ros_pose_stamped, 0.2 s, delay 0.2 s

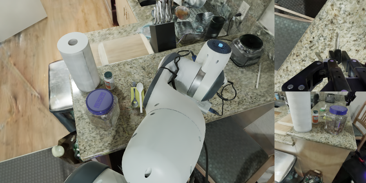R 577 -5 113, 1 1 -100, 10 100 1, 18. Camera 134 -2 804, 46 27 -84, 51 -86 0
pose: {position: {x: 0.5769, y: -0.0047, z: 0.1133}, orientation: {x: 0.048, y: 0.999, z: 0.006, w: 0.003}}
gripper: {position: 0.0182}

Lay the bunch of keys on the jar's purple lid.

pose: {position: {x: 0.5231, y: 0.0316, z: 0.1419}, orientation: {x: 0.056, y: 0.998, z: 0.001, w: 0.001}}
gripper: {position: 0.0004}
